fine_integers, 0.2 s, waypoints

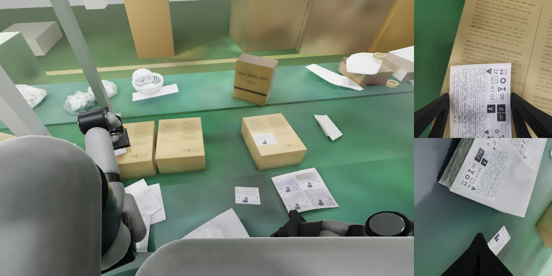R 245 -104 97, 25 54 -81, 46 66 59, 0. L 559 392 102, 48 21 -85, 38 -93 -1, 61. Base. Camera 63 59 640, 70 1 -71, 0 -100 -1
24473,-10427,9664,8250,27837,9423,0,55925,39195,10246,-28625,-5549,-8029,6120,0,0,0

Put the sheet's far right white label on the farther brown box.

24408,-10211,9803,8297,27835,9524,0,56005,38991,10263,-28739,-5541,-8077,5937,0,28,-1
